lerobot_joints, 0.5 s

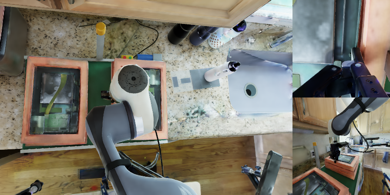R joints 10 6 2 -120 0 127 12, 552 118 167, 0 0 -100, 1 100 0, 25. Camera 452 199 934, 13 -25 -96, -4 -97 24
{"j1.pos": 10.5, "j2.pos": 6.2, "j3.pos": 1.6, "j4.pos": -120.2, "j5.pos": 0.4, "j6.pos": 127.5, "j7.pos": 11.7, "grip.pos": 28}

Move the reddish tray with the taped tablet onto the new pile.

{"j1.pos": 10.1, "j2.pos": 5.7, "j3.pos": 2.0, "j4.pos": -120.6, "j5.pos": 0.8, "j6.pos": 127.4, "j7.pos": 11.3, "grip.pos": 0}
